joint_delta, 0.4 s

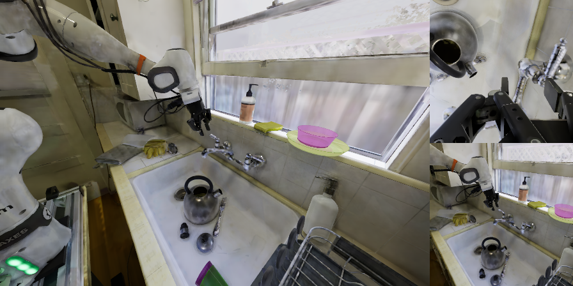R joints 85 43 -84 -124 54 136 51, 607 44 239, 28 -9 -96, 95 19 26, 46. Camera 238 -462 500, 58 67 -46, 76 -65 1

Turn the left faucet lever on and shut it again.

R283471621679530342610501
